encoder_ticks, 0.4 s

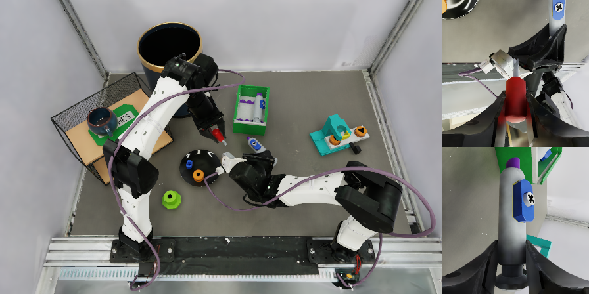R joints 62 94 43 6 54 -39, 286 -83 98, 90 -1 -44, 43 -21 88, 32. L joints -30 112 122 -92 17 -52, 282 62 240, -3 -33 -94, 37 -88 30, 22. Camera -157 31 965, 48 3 -87, 1 -100 -3
2752,3123,2536,2120,2660,1600,32,1705,3326,3441,1004,2244,1451,22

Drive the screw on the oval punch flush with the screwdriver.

2752,3123,2536,2120,2660,1600,0,1700,3350,3408,1104,2286,1172,0
